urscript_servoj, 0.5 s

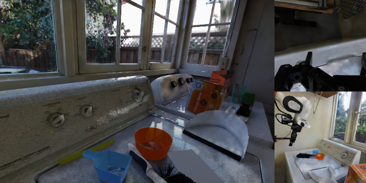R joints 14 -28 11 -143 20 102 12, 275 214 249, -30 15 -94, -6 98 18, 88. Camera 345 668 300, 78 -57 -26, -58 -81 7
servoj([0.2523, -0.4960, 0.1922, -2.4903, 0.3538, 1.7759, 0.2078])
rq_move(1)

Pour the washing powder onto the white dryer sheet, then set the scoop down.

servoj([0.2930, -0.3607, 0.2100, -2.4087, 0.3567, 1.8908, 0.0531])
rq_move(29)
